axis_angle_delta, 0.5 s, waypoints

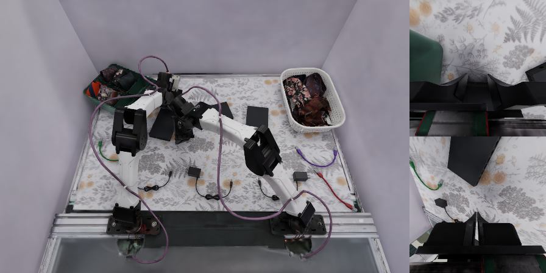R 322 154 79, 23 44 -87, 22 -89 -39, 0. L 551 204 19, 58 -10 -81, -23 -97 -5, 53. Camera -188 19 950, 52 2 -85, 0 -100 -2

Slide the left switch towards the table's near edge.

right position: 0.2 -0.1 -0.5; rotation: -0.65 -0.08 -0.75 0.8
left position: -8.1 3.2 -2.1; rotation: 0.06 0.53 0.84 10.3; gripper: 5.2
